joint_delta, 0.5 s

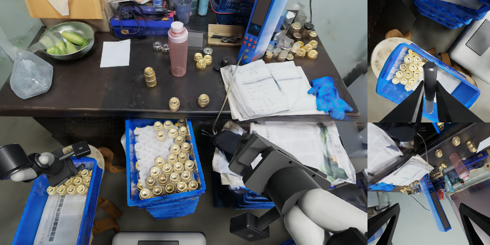R joints 45 68 126 -142 27 -40 -88, 275 -263 287, 77 -2 -63, 33 86 38, 89. L joints -40 78 -57 -129 35 57 -24, 351 246 -51, 12 -12 -99, -84 -55 -3, 16. Camera 139 -118 619, 52 -1 -86, -1 -100 1

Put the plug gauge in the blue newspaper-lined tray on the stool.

L662691413535777175795484
